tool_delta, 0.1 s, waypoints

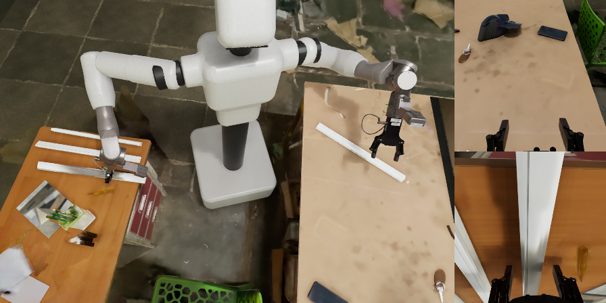R -513 1151 398, -40 91 5, -14 -1 -99, 55. L 562 902 378, -12 59 -80, -99 1 15, 70. Camera 1151, 0 92 40, 100 0 0

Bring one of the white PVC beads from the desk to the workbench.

R504500509500499500498
